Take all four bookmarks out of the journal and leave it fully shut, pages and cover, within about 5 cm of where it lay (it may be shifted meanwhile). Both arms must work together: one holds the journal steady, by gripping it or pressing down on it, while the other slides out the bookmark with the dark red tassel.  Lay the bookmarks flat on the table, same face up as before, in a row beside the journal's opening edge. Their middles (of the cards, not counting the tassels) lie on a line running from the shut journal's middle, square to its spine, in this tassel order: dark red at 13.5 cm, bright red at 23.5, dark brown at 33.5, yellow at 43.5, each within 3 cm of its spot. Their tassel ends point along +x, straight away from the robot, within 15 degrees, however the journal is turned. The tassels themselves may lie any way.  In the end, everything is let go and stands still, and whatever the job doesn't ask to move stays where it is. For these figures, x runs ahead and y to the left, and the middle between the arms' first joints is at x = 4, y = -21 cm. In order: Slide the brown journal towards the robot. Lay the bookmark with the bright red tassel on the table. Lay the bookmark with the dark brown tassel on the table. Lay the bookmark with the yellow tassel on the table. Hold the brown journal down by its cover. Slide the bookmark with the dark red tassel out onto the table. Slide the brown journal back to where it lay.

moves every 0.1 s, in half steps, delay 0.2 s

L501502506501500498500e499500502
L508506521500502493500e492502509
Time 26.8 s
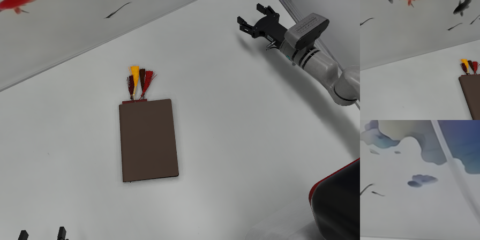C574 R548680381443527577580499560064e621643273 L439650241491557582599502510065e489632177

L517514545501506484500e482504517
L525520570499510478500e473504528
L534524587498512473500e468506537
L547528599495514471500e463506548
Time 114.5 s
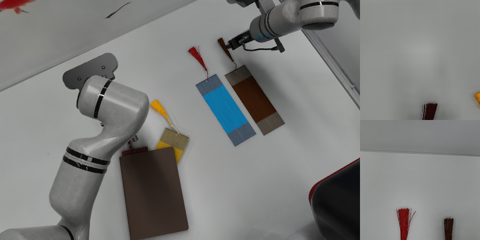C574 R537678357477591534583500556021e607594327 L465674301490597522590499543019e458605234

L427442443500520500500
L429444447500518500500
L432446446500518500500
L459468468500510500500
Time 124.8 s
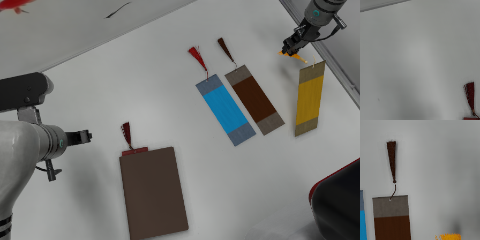C574 R571674348497600494589506546005e619590327 L446659286494597524597500523020e448594217

R493500512
R492500514
R492500514503500502495
R493500512
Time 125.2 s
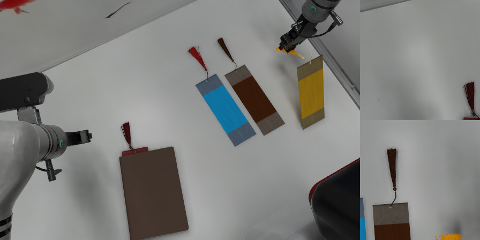C574 R570674350496600495589506546005e618590327 L446659286494597524597500523020e448594217

R496500507
R498500503
R496498502
R498498503
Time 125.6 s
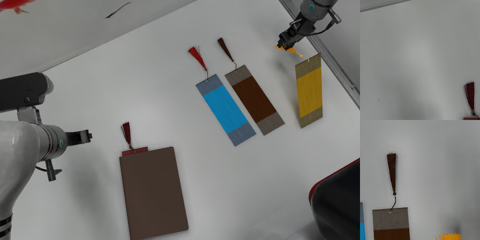C574 R569674351495600496589506546005e618590327 L446659286494597524597500523020e448594217

hold
hold
hold
R491500518501500498495
R483502532
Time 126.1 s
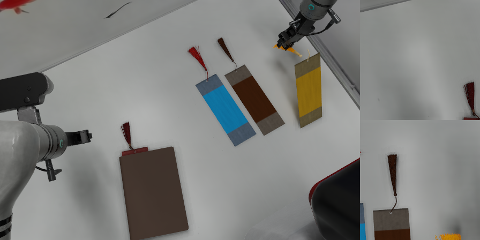C574 R569674352495600497589506546005e616590327 L446659286494597524597500523020e448594217

R475510541506500501495
R472520546511500505495
R471532550518500509495
R470540552521500511495
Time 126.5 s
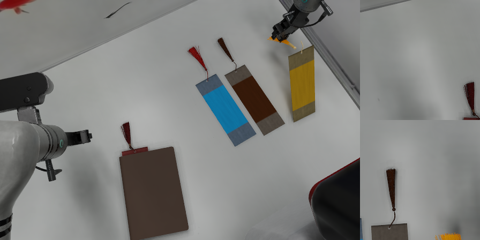C574 R565676360494600501589505546005e612591327 L446659286494597524597500523020e448594217

R485534535516500508495
R486540531516500508495
R481550538523502512495
R488544528518502509495
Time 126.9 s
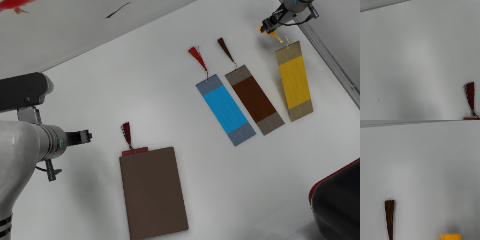C574 R560683370487598516588504547005e613595326 L446659286494597524597500523020e448594217

R492548521518500509495
R486558527525500513495
R494552513518498509495
R496544507520498510495
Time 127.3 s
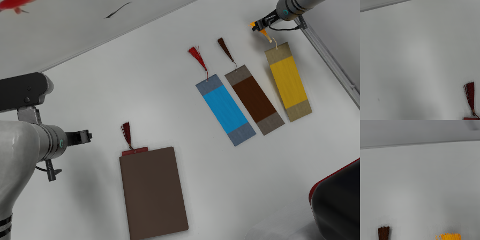C574 R557693377480593532589504546005e617602324 L446659286494597524597500523020e448594217

R493544512528500515495
R500536500516498508495
R501516494
R496500500502500501515
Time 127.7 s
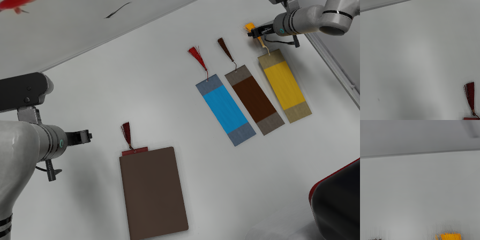C574 R556701378473586544588503547005e621609320 L446659286494597524597500523020e448594217

R498500499500500500515
R499500497500500500513
hold
hold
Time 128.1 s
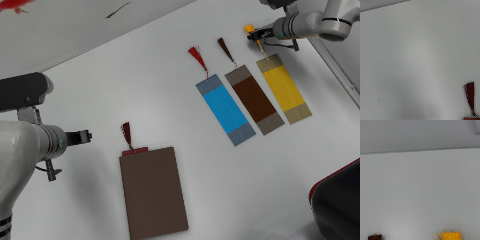C574 R556701378473585545588503547019e622611319 L446659286494597524597500523020e448594217

hold
hold
R498472499500500500480
R499442497498500499480
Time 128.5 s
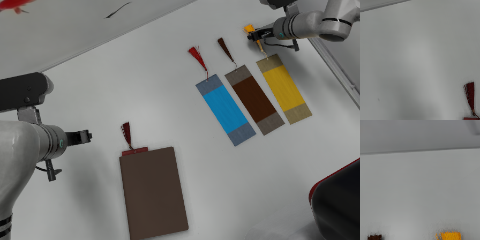C574 R556700378473585545588503547019e623609320 L446659286494597524597500523020e448594217

R489412484498494496490
R483402466496488495500
R477398458496486495500
R481400458495486492500
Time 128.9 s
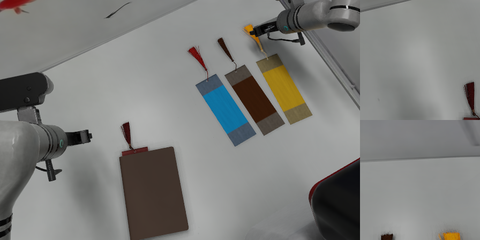C574 R553683372473587540586503552000e624600323 L446659286494597524597500523020e448594217

R478398456495486492500
R475398456497486493500
R477406458497486493500
R480412460497486493500
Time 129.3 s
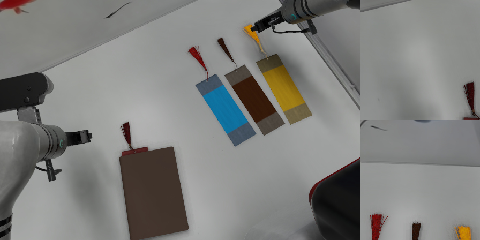C574 R549664362474590534580501560000e622588326 L446659286494597524597500523020e448594217

R489448479499492494500
R495480497
hold
hold
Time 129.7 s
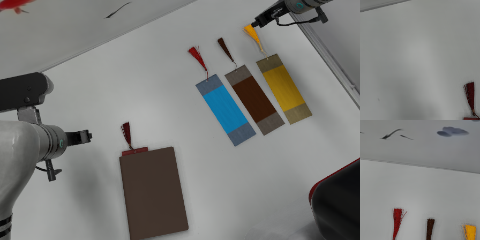C574 R547655358475591532577500563000e620581327 L446659286494597524597500523020e448594217

hold
R490510494500496500500e496506500
R458532477498482503500e482522503
R415562448499466506500e464544501
R380586412496452510500e444564499
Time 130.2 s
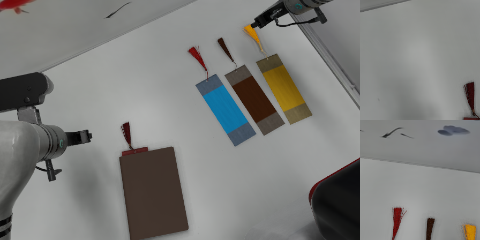C574 R543657357472591530574500568000e617584327 L446659286494597524597500523020e448594217

R353600372497436512500e429580489
R341604334498428518500e419588478
R342598295501422522500e416590465
R354582264500418526500e416588453
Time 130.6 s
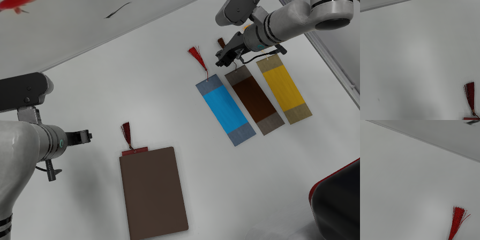C574 R517677334456588515539504592000e605597325 L446659286494597524597500523020e448594217

R372560247501420529500e420580443
R401538249501428529500e428568437
R428516270501438529500e442554441
R455502317500452523500e459540451
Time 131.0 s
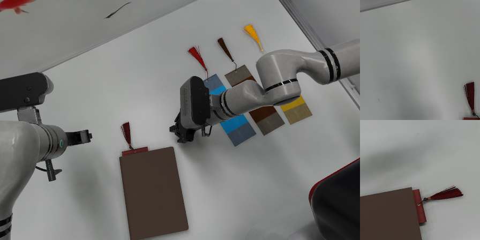C574 R491690287439578487483503598000e591612316 L446659286494597524597500523020e448594217

R477498385498472515500e477524469
R492498453499490506500e491508488
R498500492
hold
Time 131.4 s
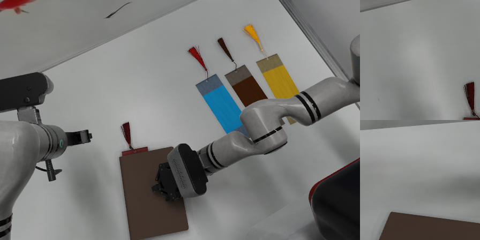C574 R485691261435571472461500592000e584619309 L446659286494597524597500523020e448594217

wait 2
R498504499
R498508499
R498512496
R498512496
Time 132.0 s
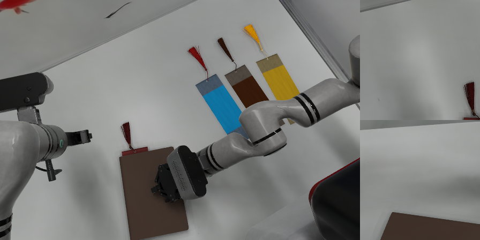C574 R485692262435571473461500592000e584619308 L446659286494597524597500523020e448594217

R499512497
R499512497e490492501
R498514496e490492501
R496510500
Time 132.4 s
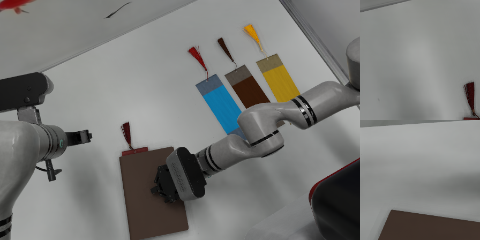C574 R485694261435571472461500592000e583619307 L446659286494597524597500523020e448594217

R498508499
R499506497
R498506499
R501508498
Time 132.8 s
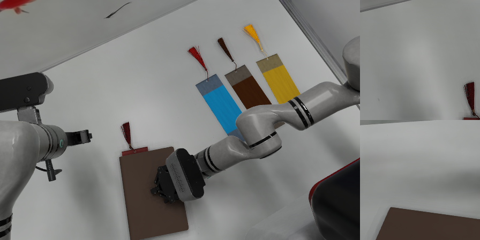C574 R484696261435571473461500592000e582619307 L446659286494597524597500523020e448594217

R501506498
R501506498
R501508498
R501508498
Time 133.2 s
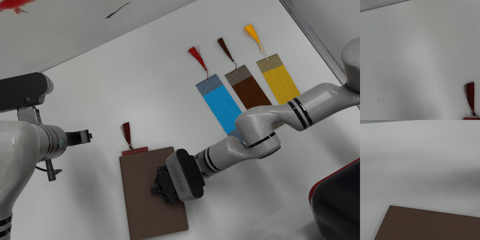C574 R484697261435571473461499592000e582619307 L446659286494597524597500523020e448594217

R503510499
R500500500
R500500500500500500500
hold
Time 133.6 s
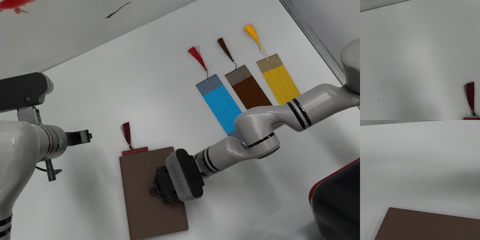C574 R484697261434570472461500592000e581619306 L446659286494597524597500523020e448594217

hold
R500504500
R500508500
R502508501
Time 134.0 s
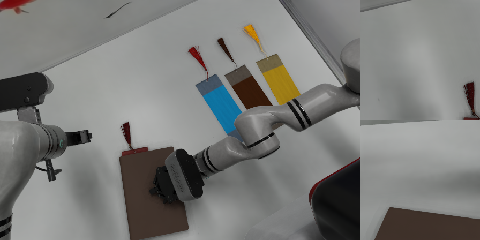C574 R483697261434570472461500592000e581619306 L446659286494597524597500523020e448594217

R504508500
R504506500
R504506500
R504508500
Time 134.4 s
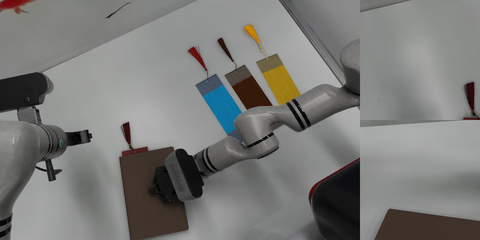C574 R483697261434569472461499592000e581619306 L445659286494597524597500524020e448595216

R504508500
R504506500
R506506501
R506506501 L499512497499498502500e502506501
R504508500 L501544491498494508500e505522496
R504506500 L509582485497492512500e509544485
R504506500 L529606483501494510500e516560477
R506506501 L557610488507498507500e522570469
R506506501 L588598495515502502500e528570466
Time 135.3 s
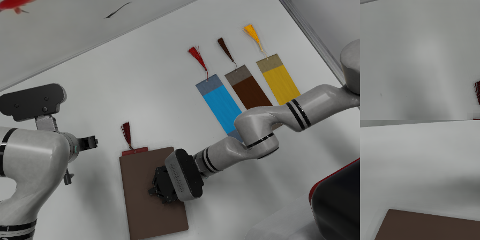C574 R483697261434569472461500592000e581619306 L449676284485596523595508529020e451603213

R504506500 L607574505519504495500e530562467
R504506500 L601548508518504490500e526550474
R506506501 L569524507512504491500e518532483
R506506501 L528508503505502496500e509514494
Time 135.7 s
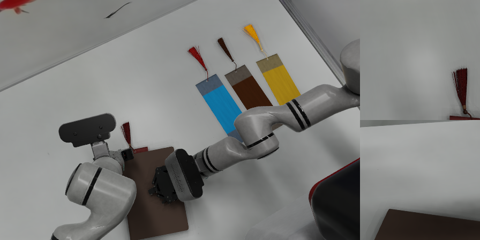C574 R483697261434569472461499592000e581619306 L466688284488593534596502528020e454612209

R504506500 L506502501
R504506500
R506506501
R506506501
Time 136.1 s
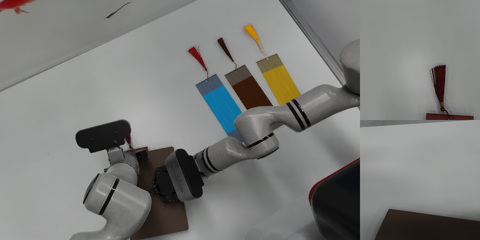C574 R483697261434569472461499592000e581619306 L470689285490593536596500527020e457616207

R504506500
R504506500
R504506500
R506506501
R506506501 L498506511503500502500
R504506500 L495512520508500502500
R504506500 L496516526509498501500
R504506500 L494516525508498502500
R506506501 L498510518506500501500
R506506501 L499510513504500500500
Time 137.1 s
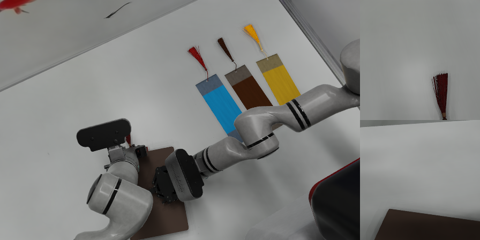C574 R483697261434569472461499592000e581619306 L468692289488590541596501528020e458618207

R504506500 L495512516506500501500
R504506500 L498512518506500501500
R504506500 L499512516506500501500
R506506501 L498510515
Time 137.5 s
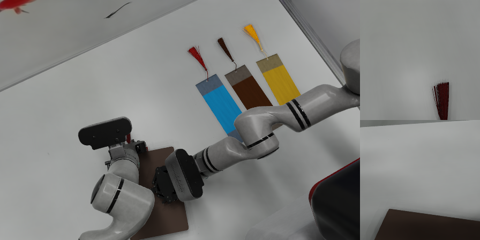C574 R483697261434569472461499592000e581619306 L467694292487589544596500528020e460620207

R506506501 L497510512504500500500
R504506500 L497506512
R504506500 L500508507
R506506501 L501510506
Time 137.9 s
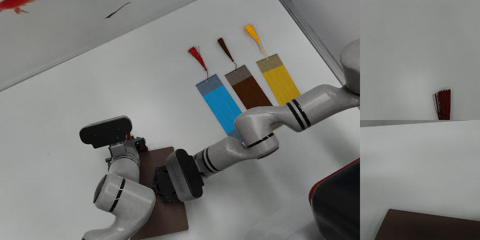C574 R483697261434569472461499592000e581619306 L467696295486587547596500528020e461621207

R506506501 L503510507
R504506500 L500508507
R504506500 L500508507
R504506500 L500508507502500501500
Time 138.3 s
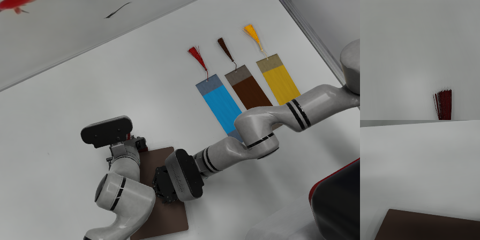C574 R483697261434569472461499592000e581619306 L466698295486587547596500528020e462622207

R506506501 L501508506
R506506501 L501508506
R504506500 L501510503
R504506500 L501506503
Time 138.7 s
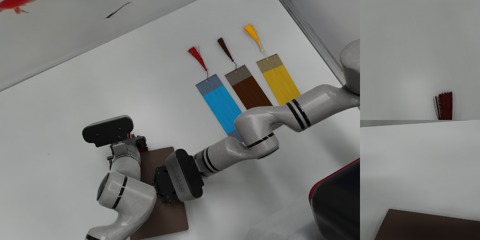C574 R483697261434569472461499592000e581619306 L466700296486587547596500528020e462623207

R504506500 L501506503
R504506500 L501508503
R506506501 L502506501503500499492
R506506501 L502504501503500499492
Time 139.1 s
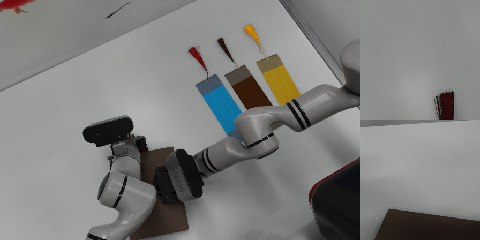C574 R483697261434569472461499592000e581619306 L466701297486587547596500528020e463624207

R504506500 L501504498500500500483
R504506500 L502504501500502500487
R504506500 L500502500500500500495
R504506500
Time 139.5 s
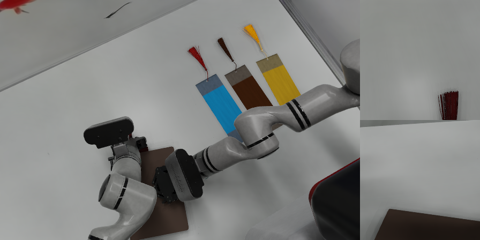C574 R483697261434569472461499592000e581619306 L466702297486586548596500528005e463624207

R506506501
R506506501
R504506500
R504506500
R504506500
R504506500
R506506501
R506506501
R504506500 L500498500510500504496
R504506500 L500494500519502507496
R506506501 L500498512514502504496
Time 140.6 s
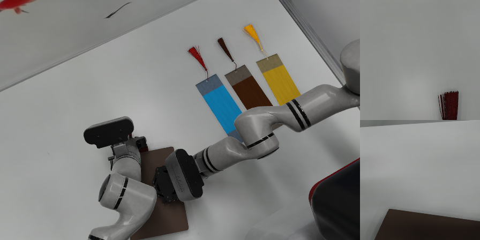C574 R483697261434569472461499592000e581619306 L466702297485585550596500529005e464625206

R504506500 L500500523
R504506500 L501498533500502500496
R504506500 L504496535
R506506501 L502496532502504501496
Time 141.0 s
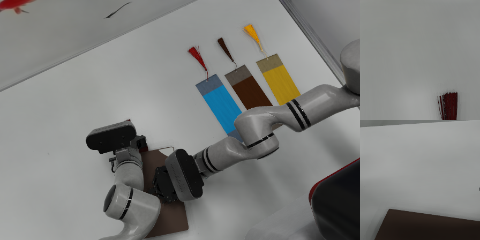C574 R483697261434569472461499592000e581619306 L466702300484582555596501527005e466626204

R506506501 L502496532
R504506500 L501496533
R504506500 L502496534500504500496
R504506500 L502496534
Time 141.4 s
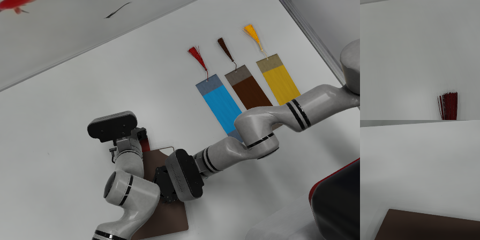C574 R483697261434569472461499592000e581619306 L466702305484582555597502526005e465626210

R504506500 L501496536
R506506501 L502496532503502499496
R504506500 L504496531503504499496
R504506500 L503496533
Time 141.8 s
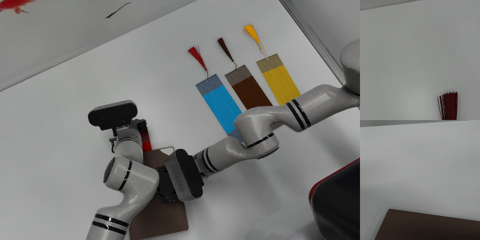C574 R483697261434569472461499592000e581619306 L466702311484582555597502524005e465625216

R504506500 L504496535503504499496
R504506500 L503496537
R504506500 L503496537
R504506500 L504496531502502501496
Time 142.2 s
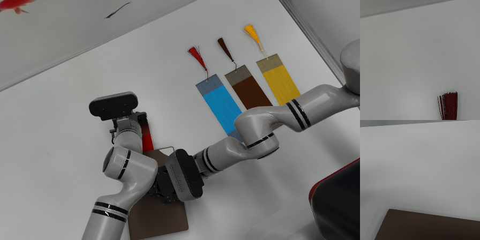C574 R483697261434569472461499592000e581619306 L466702317485582556597502522005e465625220

R504506500 L504496531
R504506500 L503494533503504499496
R504506500 L504494535
R504506500 L503494537503504499496
